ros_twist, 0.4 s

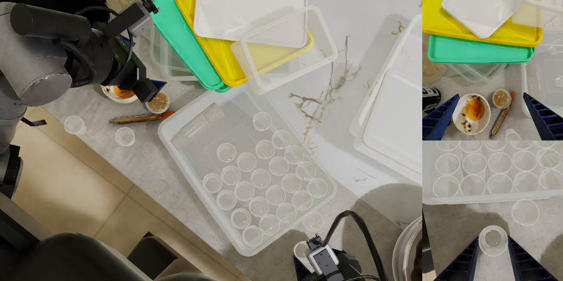R 245 -150 37, 20 54 -82, 94 -34 1, 45. L 340 326 166, 55 -13 -82, -25 -97 -2, 103. Camera 173 41 821, 18 14 -97, 61 -80 0

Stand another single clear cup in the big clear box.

right_twist: {linear: {x: 0.003, y: 0.000, z: 0.002}, angular: {x: 0.00, y: 0.00, z: 0.00}}
right_gripper: {position: 0.037}
left_twist: {linear: {x: 0.000, y: 0.000, z: 0.000}, angular: {x: 0.00, y: 0.00, z: 0.00}}
left_gripper: {position: 0.103}
